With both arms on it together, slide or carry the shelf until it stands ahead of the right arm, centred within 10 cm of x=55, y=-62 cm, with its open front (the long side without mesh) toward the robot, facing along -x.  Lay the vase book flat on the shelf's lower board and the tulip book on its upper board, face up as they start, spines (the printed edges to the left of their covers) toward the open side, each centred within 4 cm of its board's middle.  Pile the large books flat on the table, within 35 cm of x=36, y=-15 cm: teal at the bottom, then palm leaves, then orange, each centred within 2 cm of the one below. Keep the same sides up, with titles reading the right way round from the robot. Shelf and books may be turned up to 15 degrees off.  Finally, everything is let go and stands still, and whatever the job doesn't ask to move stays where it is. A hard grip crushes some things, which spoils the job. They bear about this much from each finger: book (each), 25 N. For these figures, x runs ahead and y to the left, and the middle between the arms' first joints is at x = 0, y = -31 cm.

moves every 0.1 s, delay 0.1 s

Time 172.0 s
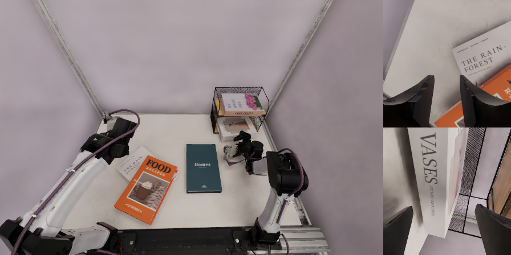C550 R580695397471530591488405528081 L422651342450566556585527544036

R501494488
R502495487
R502494488
R502493492
R502494494
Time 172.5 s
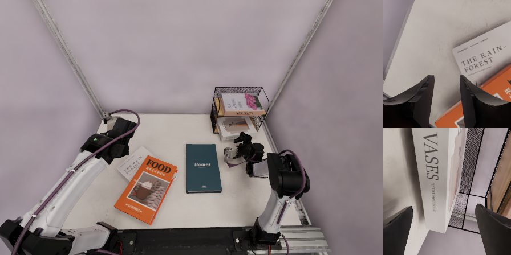C550 R579695394471530591488405528081 L422651342450566556585527544036

R502494496
R502495496
R502496496
R502495496
R502496496
R501498497
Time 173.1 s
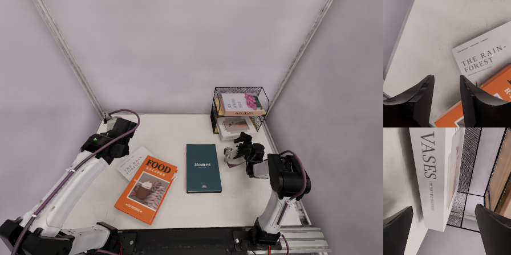C550 R579693394472529591489404527081 L422651342450566556585527544036

R501501498
R501504499
R501503500
R501503500
R501503500
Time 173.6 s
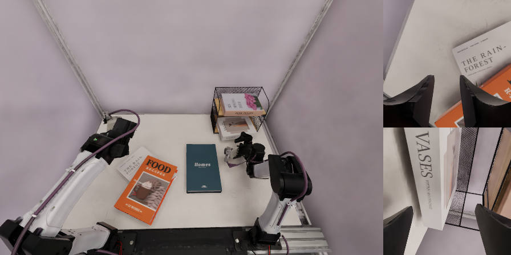C550 R580693393472529592490404527081 L422651342450566556585527544036

R500503500
R500503500
R500503500
R500502500
R500502500
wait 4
R500500501500500502494 L503500504501501499492
R500500501500501504494 L507501508501502499492
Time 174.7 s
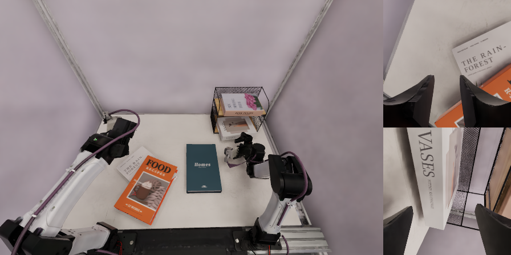C550 R580693393472529591490404528081 L422651342450566556585527544034

R501499501499502508487 L517503519503505497494
R502497501499502513487 L527504530504508495500
R502497501500502512487 L527503530504508495500
R504494502500502514487 L534501533505510493500
R504490503501502515487 L537497535507511492500
